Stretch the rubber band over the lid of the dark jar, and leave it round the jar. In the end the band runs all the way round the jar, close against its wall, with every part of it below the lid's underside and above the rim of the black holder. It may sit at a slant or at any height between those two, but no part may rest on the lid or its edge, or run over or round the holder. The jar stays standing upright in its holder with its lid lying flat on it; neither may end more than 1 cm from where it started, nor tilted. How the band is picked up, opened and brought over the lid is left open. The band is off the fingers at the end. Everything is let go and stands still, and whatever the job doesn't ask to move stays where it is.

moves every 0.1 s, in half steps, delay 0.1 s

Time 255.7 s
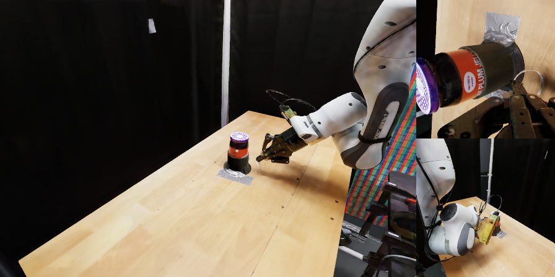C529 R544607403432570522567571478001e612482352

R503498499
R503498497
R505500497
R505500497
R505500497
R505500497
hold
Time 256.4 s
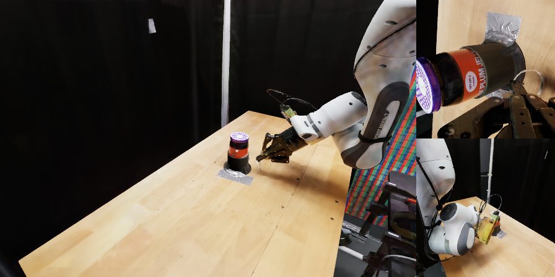C529 R544606403432570522566571478001e612482352

hold
hold
hold
hold
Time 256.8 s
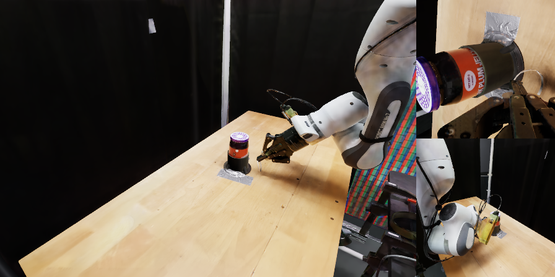C529 R544606403432570522567571478001e613482352

R497500501
R497500503
R492502506
R489502507
R486504512
R481504515e505504516
R478508516e506506521
R478510516
R483512515
R483514514
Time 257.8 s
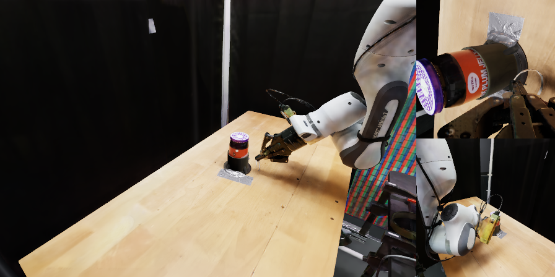C529 R543606404431569522566572478001e613482354

R484518510
R484520510
R484522510
R484524512e499514516
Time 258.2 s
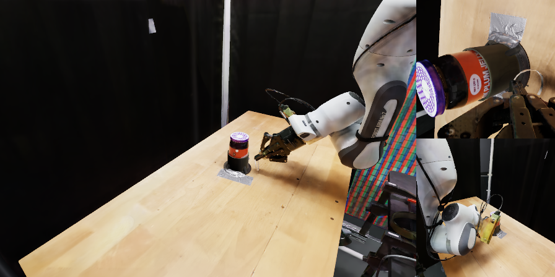C529 R542606404431569522566572478001e614482354

R483524514e498514518
R481524513
R483522514
R481522513
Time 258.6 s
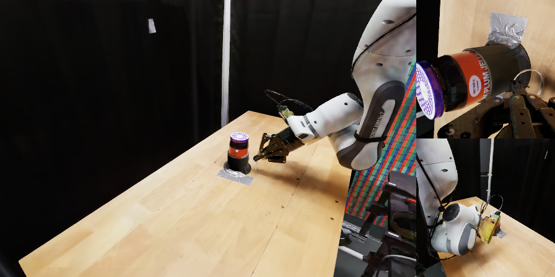C529 R542607405431569522566572478001e614482356

R482522511
R484522512
R486522510e496514513
R488522511e496514513
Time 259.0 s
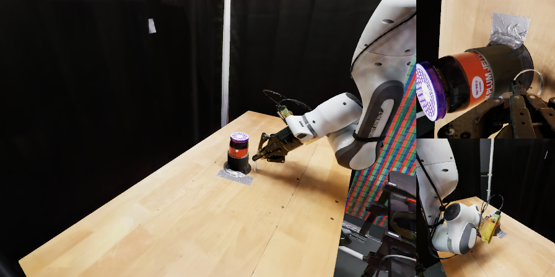C529 R541607405431569522566572478001e614482356

R488522511
R490520512
R489518509
R492514504
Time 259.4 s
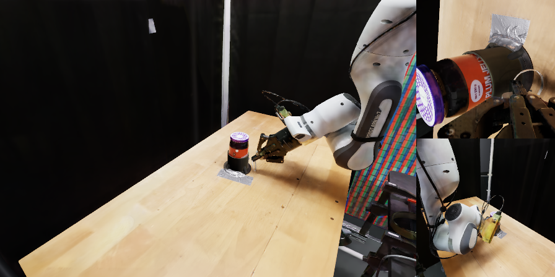C529 R540608406432570522566572478001e614483357

R495510503
R498506499
hold
hold
